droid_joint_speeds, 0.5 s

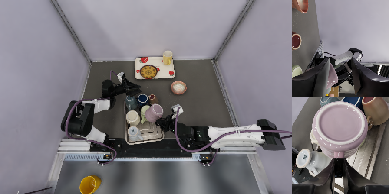R joints 83 50 20 9 42 45, 124 -35 152, 73 62 -28, 44 -75 -50, 13. L joints -11 90 34 55 58 -90, 308 86 210, 37 -93 -1, 2 -1 100, 41. Camera -108 18 852, 48 3 -88, 0 -100 -4

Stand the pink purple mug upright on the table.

[-0.27, 0.04, -0.06, 0.35, -0.07, 0.51, 1.00, 0.00, 0.00, 0.00, 0.00, 0.00, 0.00, 0.53]
